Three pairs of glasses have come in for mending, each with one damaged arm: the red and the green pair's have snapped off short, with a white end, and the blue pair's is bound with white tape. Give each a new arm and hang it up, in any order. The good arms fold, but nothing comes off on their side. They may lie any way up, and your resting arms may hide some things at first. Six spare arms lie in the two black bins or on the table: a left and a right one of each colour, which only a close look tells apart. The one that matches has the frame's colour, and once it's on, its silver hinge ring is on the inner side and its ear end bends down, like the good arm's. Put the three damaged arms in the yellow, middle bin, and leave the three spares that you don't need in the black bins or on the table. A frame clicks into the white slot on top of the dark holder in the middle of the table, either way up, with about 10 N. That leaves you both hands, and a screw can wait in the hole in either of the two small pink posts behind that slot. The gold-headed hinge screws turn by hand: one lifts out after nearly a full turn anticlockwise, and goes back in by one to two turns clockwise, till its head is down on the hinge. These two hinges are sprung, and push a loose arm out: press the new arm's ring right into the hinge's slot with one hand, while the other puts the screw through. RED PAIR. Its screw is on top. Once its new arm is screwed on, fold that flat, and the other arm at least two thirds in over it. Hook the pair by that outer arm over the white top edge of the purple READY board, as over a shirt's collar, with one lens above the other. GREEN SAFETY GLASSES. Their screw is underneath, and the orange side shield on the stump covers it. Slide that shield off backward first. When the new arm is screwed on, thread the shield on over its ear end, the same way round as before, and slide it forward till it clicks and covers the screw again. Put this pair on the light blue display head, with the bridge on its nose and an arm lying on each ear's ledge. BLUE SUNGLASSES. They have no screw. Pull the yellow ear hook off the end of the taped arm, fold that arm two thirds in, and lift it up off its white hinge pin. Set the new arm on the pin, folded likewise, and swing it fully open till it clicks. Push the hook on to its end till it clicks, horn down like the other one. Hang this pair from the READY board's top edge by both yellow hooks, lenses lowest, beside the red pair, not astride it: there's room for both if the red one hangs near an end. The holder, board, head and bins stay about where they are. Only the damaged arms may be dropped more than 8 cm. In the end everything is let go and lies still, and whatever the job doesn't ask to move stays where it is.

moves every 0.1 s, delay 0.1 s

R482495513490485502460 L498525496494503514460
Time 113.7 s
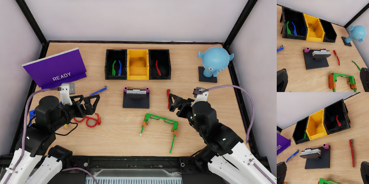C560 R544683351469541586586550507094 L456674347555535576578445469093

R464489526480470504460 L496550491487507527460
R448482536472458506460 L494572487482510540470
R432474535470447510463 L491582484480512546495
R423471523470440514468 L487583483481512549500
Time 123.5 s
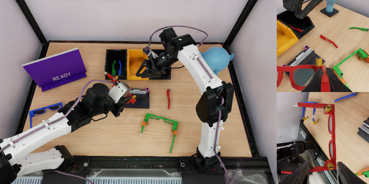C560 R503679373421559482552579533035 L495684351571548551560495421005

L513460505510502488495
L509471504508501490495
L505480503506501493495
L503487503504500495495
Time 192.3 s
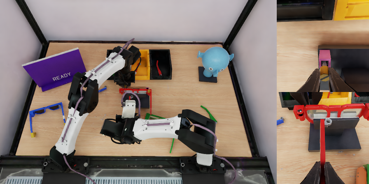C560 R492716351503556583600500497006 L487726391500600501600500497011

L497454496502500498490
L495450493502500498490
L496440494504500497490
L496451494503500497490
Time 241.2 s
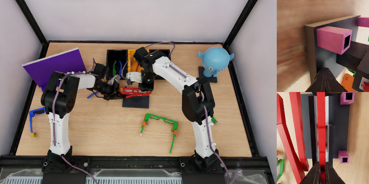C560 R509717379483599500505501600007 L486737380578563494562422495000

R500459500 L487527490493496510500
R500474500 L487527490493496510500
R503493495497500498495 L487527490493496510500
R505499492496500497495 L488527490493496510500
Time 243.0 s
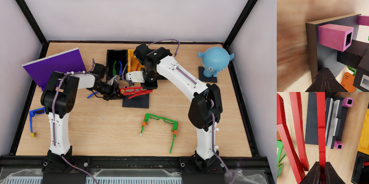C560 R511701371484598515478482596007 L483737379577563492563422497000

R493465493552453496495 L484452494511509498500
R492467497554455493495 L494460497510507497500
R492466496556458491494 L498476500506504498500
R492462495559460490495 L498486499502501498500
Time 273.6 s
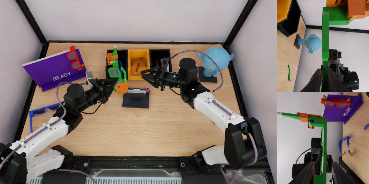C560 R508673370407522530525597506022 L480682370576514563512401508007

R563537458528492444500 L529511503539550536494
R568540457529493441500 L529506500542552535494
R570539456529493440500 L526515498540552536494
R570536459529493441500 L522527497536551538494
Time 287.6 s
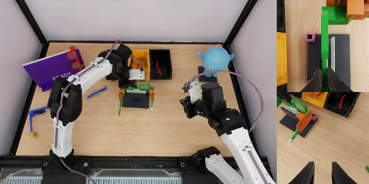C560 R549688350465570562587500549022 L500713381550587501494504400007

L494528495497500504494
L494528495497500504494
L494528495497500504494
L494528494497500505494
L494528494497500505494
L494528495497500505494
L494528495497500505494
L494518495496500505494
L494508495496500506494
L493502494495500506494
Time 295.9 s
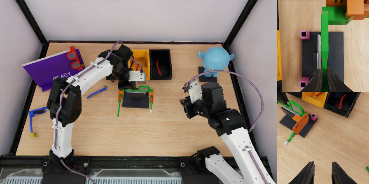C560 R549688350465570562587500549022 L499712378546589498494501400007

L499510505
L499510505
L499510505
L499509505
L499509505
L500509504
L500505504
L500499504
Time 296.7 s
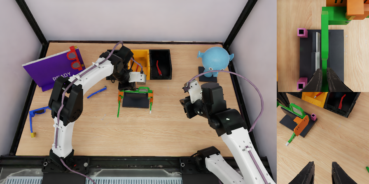C560 R549688350465570562587500549022 L499715378545589496494499400007

L501497503
L501497502
L501497500
hold
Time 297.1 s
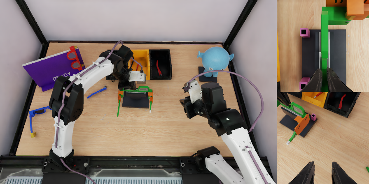C560 R549688350465570562587500549022 L499715379545589497494500400007

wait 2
L500502500500499499494
L499504500
L499508500
L499511499
L499512499500499498494
L499514500
L499514500
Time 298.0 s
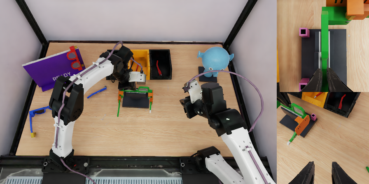C560 R549688350465570562587500549022 L499716379545589497494500400007

L500514499
L500514500
L500512499
L499510500
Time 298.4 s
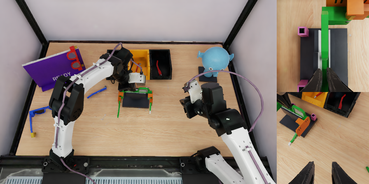C560 R549688350465570562587500549022 L499718379546589497494500400007

L500510500
L499510500
L499510500
L499510500
L499509500
L499509500
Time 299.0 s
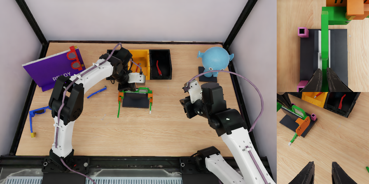C560 R549688350465570562587500549022 L499718379547588497494499400007

L499509500
L499509500
L495516496498499503494
L491522493497499506494
L487527489495499508494
L482533486493499511494
L479538483492499513494
L476542481490499515494
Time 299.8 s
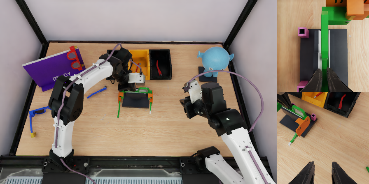C560 R549688350465570562587500549022 L499718379547588497494500400007

L475544479489499516494
L475544479489499516494
L473546477488499517494
L472548476487499518494
L470551475487499519494
L469553474486499519494
L468555473486499520494
L468555473486499520494
L468555473486499520494
L468555473486499520494
L468555473486499520494
L468555473486499520494
L468555473486499520494
L468555473486499520494
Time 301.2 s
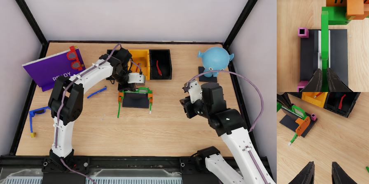C560 R549688350465570562587500549022 L499718379548588497494500400007

L468555473486499520494
L468555473486499520494
L468555473486499520494
L468555473485499520494
L466557472485498522494
L466557472485498522494
L466557472485499521494
L466557472485499522494
L466557472485498521494
L466557472485498521494
L466557472485499521494
L466557472485499522494
L466557472485498522494
L466557472485498522494
L466557472485499522494
L466557472485498522494
L466557472485498522494
L466557472485498522494
L500500500500500500494
hold
L499501499
L497502499
L497505499
L497508498499499503494
L497511498499499503494
L497511498499499503494
L497511498499499503494
L497511498499499503494
L497511498499499503494
L497511498499499503494
L497511498499499503494
L497511498499499503494
L497511499499499503494
L497511499499499503494
L492517495497499506494
L488523491495499509494
L483529488493499511494
L479535484492499514494
L475541481490499516494
L471547477488498518494
L467551474486498521494
L465555472485498522494
L463558472484498523494
L463558472484498523494
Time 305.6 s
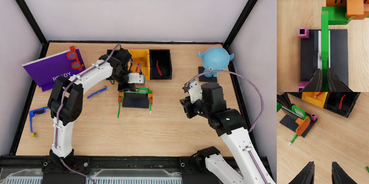C560 R549688350465570562587500549022 L499718379548588498494501400007

L463557472484498523494
L463557472484498523494
L463557472484498523494
L463557472484498523494
L463557472484498523494
L463557472484498523494
L463557472484498523494
L463557472484498523494
L463557472484498523494
L463557472484498523494
L463557472484498523494
L463557472484498523494
L500500500500500500494
hold
L499501499
L497501498
L497501498
L497504498
L496508498499499503494
L496510498498499504494
L496510498498499504494
L496510498498499504494
L496510498498499504494
L496510498498499504494
L496510498498499504494
L496510498498499504494
L496510498498499504494
L496510498498499504494
L491517494496499507494
L485525490494499510494
L481532486492499513494
L475539482490498516494
L476539482490498516494
L471545479488498518494
L468550477487498520494
L466553475486498521494
L466553475486498521494
L464556474485498523494
L462558473485498524494
L463558473485498524494
L463558473485498523494
L462558473485498523494
L462558473485498523494
L463558473485498524494
L463558473485498524494
L462558473485497524494
L462558473485498524494
L462558473485498524494
L463558473485498524494
L463558473485498524494
L462558473485498524494
L462558473485498524494
L500500500500500500494
hold
L499501499
L497501499
L497500498
L497500498
L497504498
L496507498499499503494
L496509498498499504494
L496509498498499504494
L496509498498499504494
L496509498498499504494
L496509498498499503494
L496509498498499503494
L496509498498499503494
L496509498498499504494
L496509498498499504494
L494517498498499506494
L492525499498499508494
L492524498497499508494
L490530499497498509494
L488535500497498510494
L487539500497498511494
L487539499497498512494
L487542499497498512494
L486545500497498513494
L484548501497497514494
L483550501496497515494
L482553501496497515494
L482554501496497516494
L482554501496497516494
L482553501496497516494
L482552501497497515494
L482551501497497515494
L482552501497497515494
L482554501496497516494
L482554501496497516494
L482553501496497516494
L482552501497497515494
L482551501497497515494
L486538498496498513494
L489526495495498510494
L493513493495499507494
L497500490494499505494
L497500490494499505494
L497501490495499505494
L494507488494499506494
L493513486493499507494
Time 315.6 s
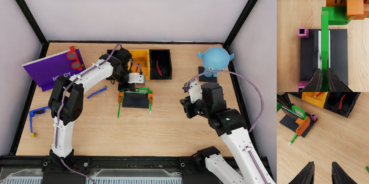C560 R549688350465570562587500549022 L499718379547588497494500400007

L491518484492499508494
L490524482491500510494
L489528480489500511494
L488531478489500511494
L488533477488500511494
L488533477488500511494
L488536476488500512494
L487539475487500513494
L486541474486500513494
L485544473486500514494
L485544473486500514494
L486544473486500514494
L485544473486500514494
L485544473486500514494
L485544473486500514494
L485544473486500514494
L485544473486500514494
L485544473486500514494
L485544473486500514494
L485544473486500514494
L485544473486500514494
L488533479489500510494
L491521485492500506494
L494510491496499502494
L496500496498499499494
L496501497498499500514
L497501496498500500508
L498501494498500500506
L498501499
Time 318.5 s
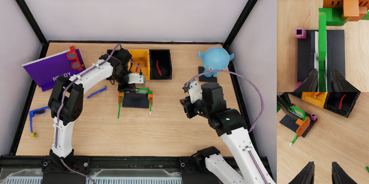C560 R549688350465570562587500549022 L499718378548588496493499400015

L497501498
L497501498
L497501498
L497501498
L497501498
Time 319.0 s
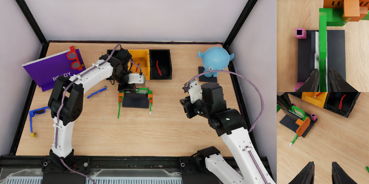C560 R549688350465570562587500549022 L499718378548587496493499400014

L494497499
L491493500
L488490501500499500500
L486486502
L486486502
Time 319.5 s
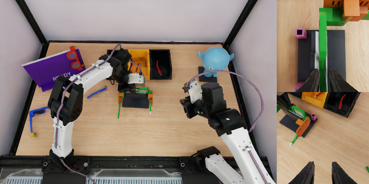C560 R549688350465570562587500549022 L498718378549587495494498400013

L489487501
L494486500
L498486498
L499486497501502499486
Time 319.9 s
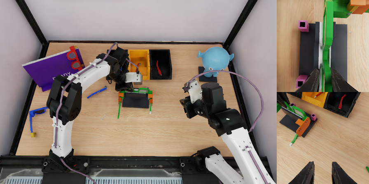C560 R549688350465570562587500549022 L496718380548588496496498400013

L500486497501502499486
L500486498501502499494
L500486498501502498494
L501486499501501498494
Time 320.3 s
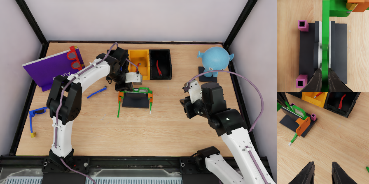C560 R549688350465570562587500549022 L495718380547588496495498400007

L501486498
L502488498
L503494499
L505501501
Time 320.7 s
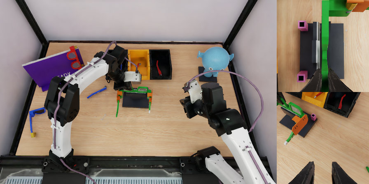C560 R549688350465570562587500549022 L494714378547588496494498400007

L506504503
L506504504
L505504504
L505504504
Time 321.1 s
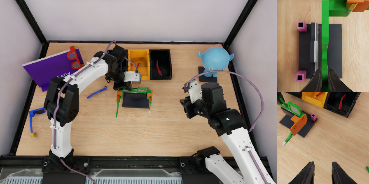C560 R549688350465570562587500549022 L494714378548588495494498400007

L504504504
L502505503
L500505502
L500505501
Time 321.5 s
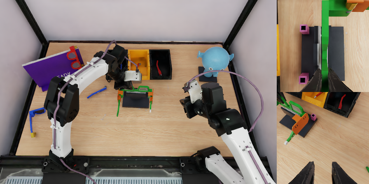C560 R549688350465570562587500549022 L495714379549587496494499400007

L500503500
hold
hold
hold
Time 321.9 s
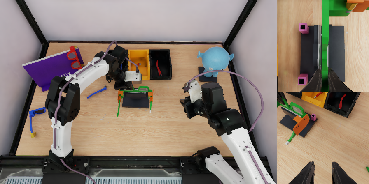C560 R549688350465570562587500549022 L495715379549587496494498400007

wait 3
L497501499500500502494
L495502500500500503494
L494504500500500504494
L492506499500500504494
L492509498499500504494
L491512498499500504494
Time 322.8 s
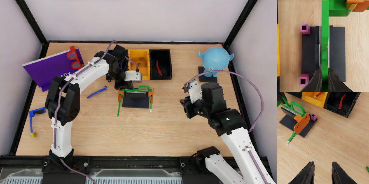C560 R549688350465570562587500549022 L496714380549587496495499400007

L491517497499500505494
L491521496499500505494
L487527494498500507494
L483533491496500510494
L484529491496500509494
L482530488495500511494
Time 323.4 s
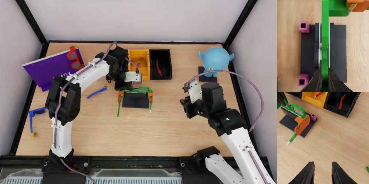C560 R549688350465570562587500549022 L495717380548588496495499400007

L481530486494500511494
L479532485493500512494
L479531485493500512494
L478534484493500513494
L477536483492500514494
L475538482491499515494
L474540481491499515494
L473542479490499516494
L473542479490499516494
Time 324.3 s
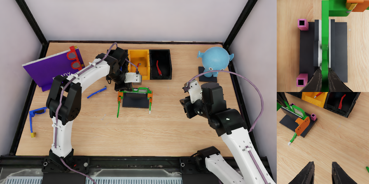C560 R549688350465570562587500549022 L495719380547588496495498400007

L474540480490499516494
L474539480490499515494
L474539480490499516494
L474539480490499515494
L474539480490499515494
L474539480490499515494
L474539480490499515494
L474539480490499515494
L474539480490499515494
L474538480491499515494
L480529485493499512494
L485520489495499509494
L490510493496499506494
L495502497498499503494
L495502497499499503514
L494503497499499503508
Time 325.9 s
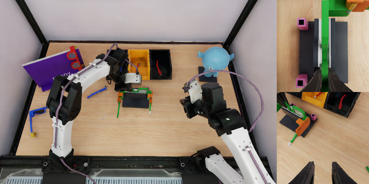C560 R549688350465570562587500549022 L495719380547588496495498400007

L494503497499499503506
L494503497499500503500
L495503497499500503500
L495503497499500503500
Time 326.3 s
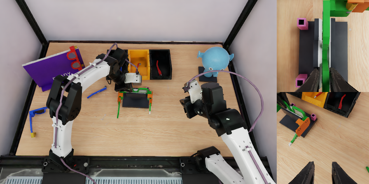C560 R549688350465570562587500549022 L495719380547588496495498400014

L495503497499500503500
L493491498499500503514
L492479499500500503514
L491469500500499502510
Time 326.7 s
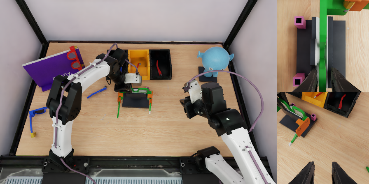C560 R549688350465570562587500549022 L494719379546589494495496400022

L490464500
L492473499498481505540
L496480499496465508540
L501487499495449510529
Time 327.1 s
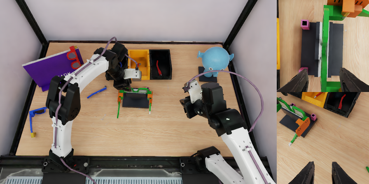C560 R549688350465570562587500549022 L493711380545589496502495400053

L505492499494441511500
L507498500493436512500
L504501503493432512500
L501499507494430513500
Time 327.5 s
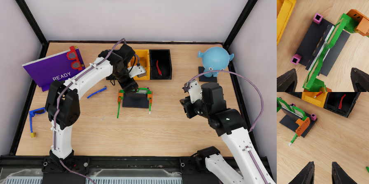C560 R549688350465570562587500549022 L496708378533594509550491414069

L501499509495429513500
L500505507494430514500
L496510503492431515500
L491515500494448513500
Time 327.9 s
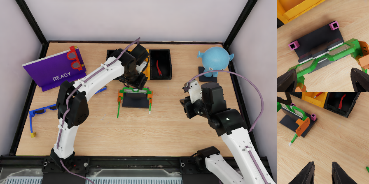C560 R549688350465570562587500549022 L501706380515597517591493459069

L486518498497465511500
L483515496499480509500
L487510499501489507500
L489509499501494506500
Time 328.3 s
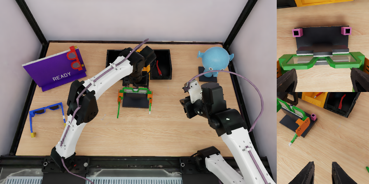C560 R549688350465570562587500549022 L501709381504599516600497492069

L490509499500497506500
L491509498500498506500
L493506499501499505500
L495505499501500504500
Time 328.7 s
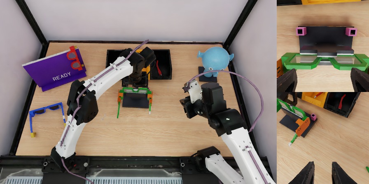C560 R549688350465570562587500549022 L499710380500599516600500496069

L498503500
hold
L501499501
L501499501
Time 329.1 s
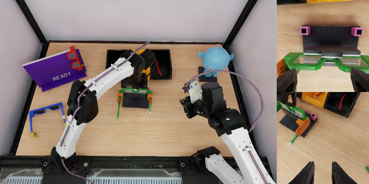C560 R549688350465570562587500549022 L498711380497599516600504496069

L502499500
L502499500
L502499500
L501499501
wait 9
L503501500500501498500
L505502500500501497500
L506504499500501496500
L507506497500502496500
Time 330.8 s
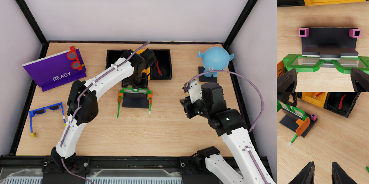C560 R549688350465570562587500549022 L499712381498598517600503495069

L503511493497501498500
L499512491496501500500
L496515487494501502500
L494519485492501503500
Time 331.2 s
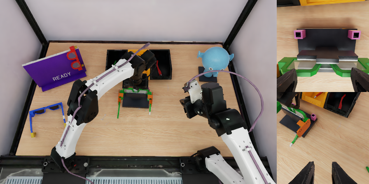C560 R549688350465570562587500549022 L499714381500598517600501495069

L493524483490501505500
L491527481489501506500
L490530480488501507500
L490530480489500507500
L489532479488500508500
L488535478487500508500
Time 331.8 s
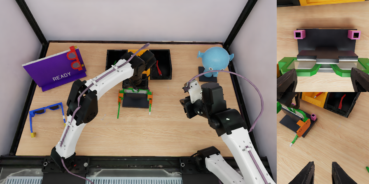C560 R549688350465570562587500549022 L499714381500598518600501495069

L487537477486500509500
L486540476485500510500
L486541475485500510500
L486541476485500510500
L486541476485500510500
L486541476485500510500
L486541476485500510500
L486541476485500510500
L486541476485500510500
L486541476485500510500
L486541476485500510500
L486541476485500510500
L486541476485500510500
L490530481489500507500
L493519486492500505500
L497508491496500502500
L500497496499500500500
L499485495499503500500
L498473495499505499500
L493473495503520495500
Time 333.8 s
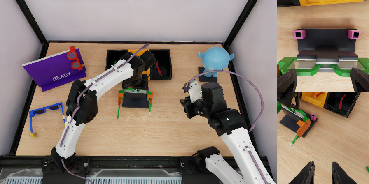C560 R549688350465570562587500549022 L499714381500598518600501494069

L488477497507534491500
R481513507486508501500 L482485496510547487500
R461525514471517503500 L483484503514554482500
R445536521461526500500 L489484511518558479500
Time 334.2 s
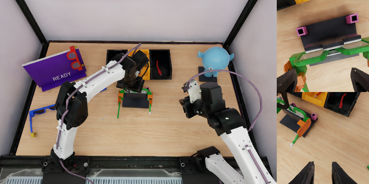C560 R546689350465573558587503549022 L494711377510598518594496466069

R444541525458535496500 L495487511519562478500
R450539523464542489500 L498489507519565478460
R453534519469544484500 L498490504519566478460
R468528514479537485500 L496489500519567477467
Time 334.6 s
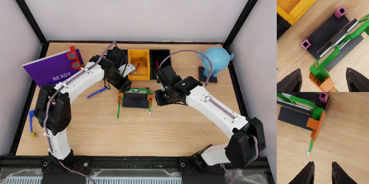C560 R522705360484596525598511518022 L486710381539591515558489419031

R484529508486529486500 L495487496519567477493
R506521497491520489500 L504495492515555480500
R512506494496512492500 L512505489510543484500
R508496496499507496500 L516505489505528488500
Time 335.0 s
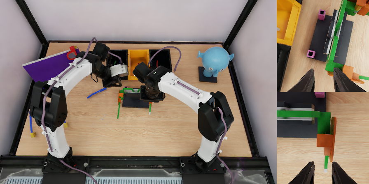C560 R516714363497599515600503497022 L482709383556583505514497401024

R506494497500504497500 L515499491502517490500
R506494497500502497500 L511493493500510492500
R505494497500501497500 L510493494499506493500
R505494498500501497500 L509493495498504494500
